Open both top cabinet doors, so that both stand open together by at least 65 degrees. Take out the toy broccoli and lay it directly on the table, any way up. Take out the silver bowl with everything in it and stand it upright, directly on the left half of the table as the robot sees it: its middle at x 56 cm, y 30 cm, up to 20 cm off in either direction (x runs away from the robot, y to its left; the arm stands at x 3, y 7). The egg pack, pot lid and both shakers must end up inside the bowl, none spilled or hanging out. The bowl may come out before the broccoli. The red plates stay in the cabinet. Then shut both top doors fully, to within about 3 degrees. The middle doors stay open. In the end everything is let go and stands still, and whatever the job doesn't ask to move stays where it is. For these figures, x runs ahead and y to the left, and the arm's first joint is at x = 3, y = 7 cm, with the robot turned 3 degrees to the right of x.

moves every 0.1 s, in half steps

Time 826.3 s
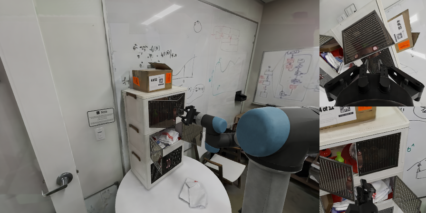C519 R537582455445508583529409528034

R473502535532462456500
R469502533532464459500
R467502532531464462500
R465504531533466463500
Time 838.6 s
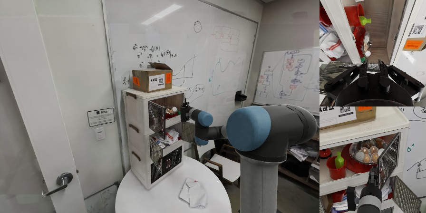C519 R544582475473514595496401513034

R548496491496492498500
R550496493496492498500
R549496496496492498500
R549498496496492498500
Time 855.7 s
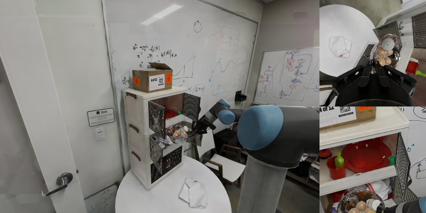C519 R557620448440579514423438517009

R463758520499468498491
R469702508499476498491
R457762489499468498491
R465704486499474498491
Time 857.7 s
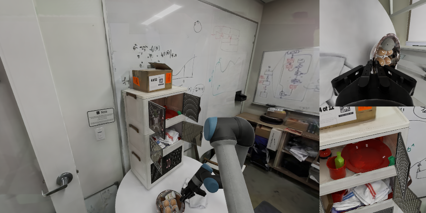C519 R537733412439577480427436476009

R497508490
R497506492
R498504494
R498504497
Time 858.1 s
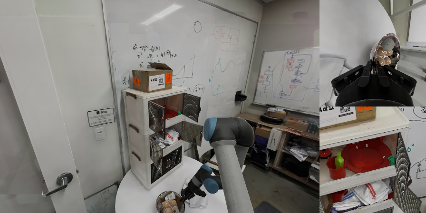C519 R537734411440577480427436475009

hold
hold
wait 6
R501510502
R501522502
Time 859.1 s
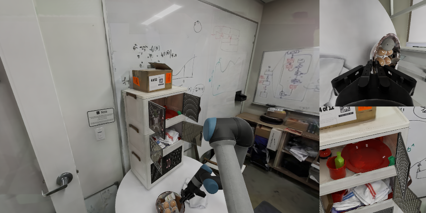C519 R537735411440577480427437475009

R501528502
R501532502500502497491
R501528502501502494491
R502524499502500493491
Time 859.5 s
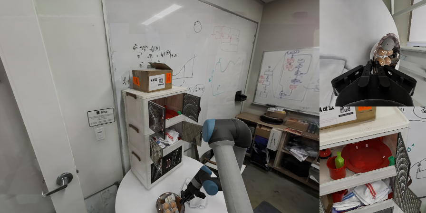C519 R537738411440578480426437475009

R502516499502500493530
R500510497502500496530
R499506498500500497530
R500504497499500498530
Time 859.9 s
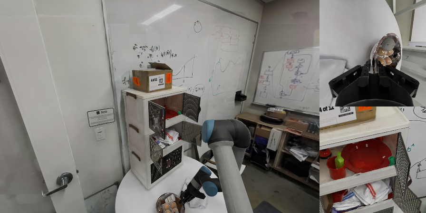C519 R537739411442579481425439475018

R500504497499500498521
R500504497500500500507
R500504497
hold
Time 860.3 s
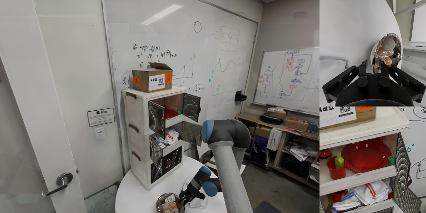C519 R537740411442579481425439475039

hold
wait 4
R507488502
R511478504
R518468507
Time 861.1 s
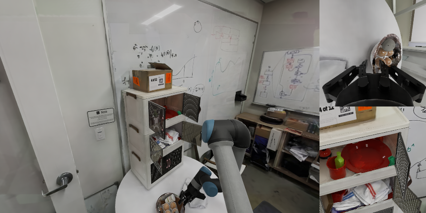C519 R537739411442579481425439475039

R522460509
R520456510
R519452508
R516452508
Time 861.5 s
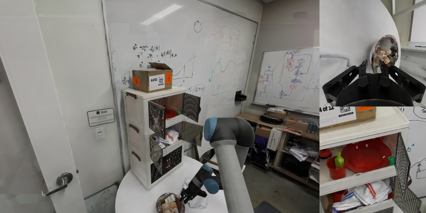C519 R539734411442579481425439475039

R513450508
R510460507
R509470506
R506480505
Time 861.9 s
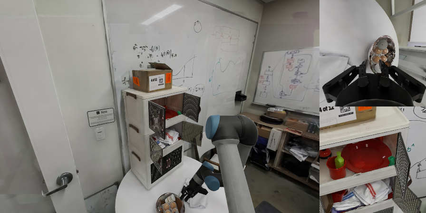C519 R540730412442579481425439475039

R505488504
R505492504
R505494504
R502496503
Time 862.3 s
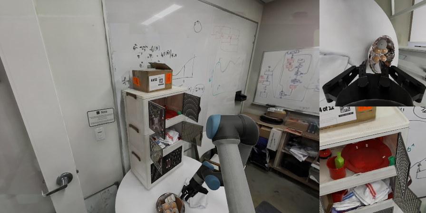C519 R541729412442579481425439475039

R502498503
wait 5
R500500507500502497500
R502498513501504494500
R505494524502510489500
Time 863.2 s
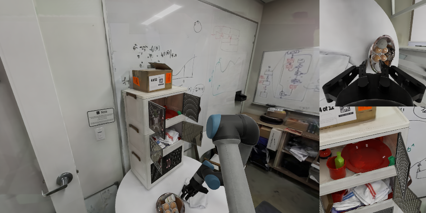C519 R541729413443580481424440476039

R508490534502514486500
R510484547504518482500
R511480559506524478500
R514472569506530475500
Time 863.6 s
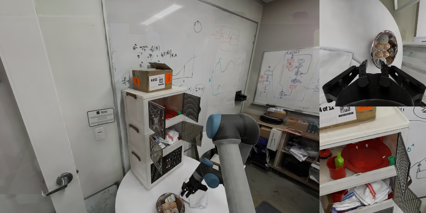C519 R543727418447584486418445481039

R515466581510536473500
R517456590511540472500
R517446600514546472500
R516436608518552474500
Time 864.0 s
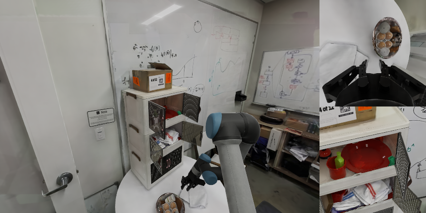C519 R545723428456590498410456493039

R516424615521558474500
R516410622526564478500
R514396626528570481500
R514380629532576486500
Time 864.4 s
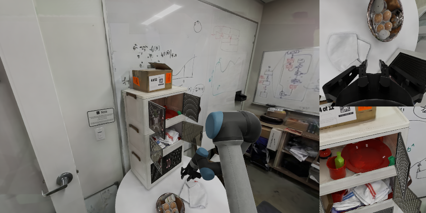C519 R548713442467593516407465514039

R512366630537580493500
R511350629539582499500
R510336624544584505500
R510322620547586513500
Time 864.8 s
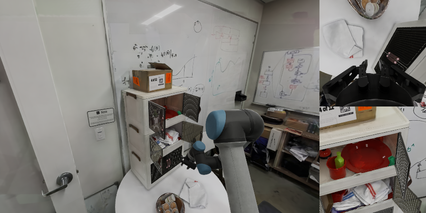C519 R550699456478590536414464536039

R506308612550586520500
R505298604553586528500
R504288592556584535500
R503280580557582543500
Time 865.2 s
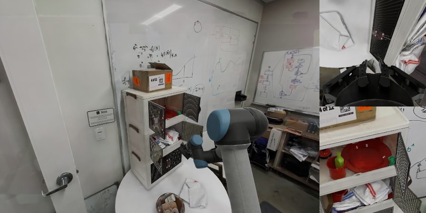C519 R551674471490577563437446556039

R503274568559580549500
R503272555561576555500
R505272541560570560500
R505276526559566563500
